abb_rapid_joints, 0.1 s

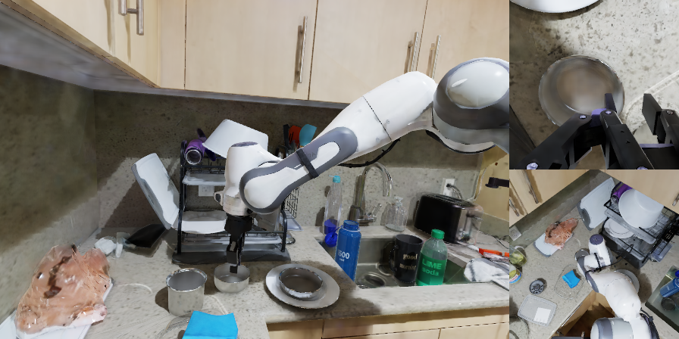R joints -37 28 40 -107 -29 130 -13, 647 -10 99, 7 -5 -100, -50 86 -8, 32. Camera 189 502 494, 62 -77 -17, -77 -63 6
MoveAbsJ [-36.6,28.2,40.4,-107.1,-29.2,130.1,-12.6], vmax, fine, tool0;
g_MoveTo 32.0;

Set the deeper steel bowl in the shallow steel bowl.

MoveAbsJ [-34.3,29.7,39.6,-104.3,-30.1,127.3,-11.0], vmax, fine, tool0;
g_MoveTo 32.4;
